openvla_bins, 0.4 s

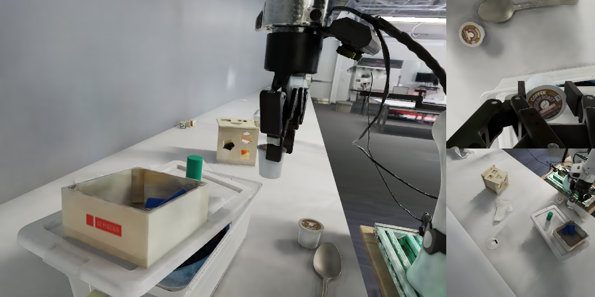R 88 2 428, -6 95 29, -51 22 -83, 48. Camera 341, 7 -95 -29

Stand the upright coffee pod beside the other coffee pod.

145 157 141 131 117 126 23
